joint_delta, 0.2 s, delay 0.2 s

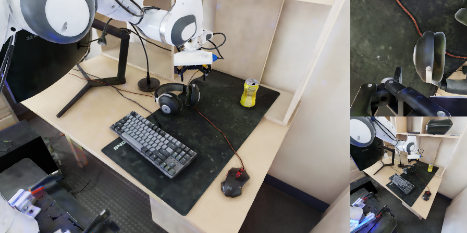R joints -7 42 3 -81 -2 134 -34, 773 -65 150, 18 -1 -98, -48 87 -9, 88. Camera 64 -470 638, 62 44 -65, 58 -82 0

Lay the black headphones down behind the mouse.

R462624542643547441446499
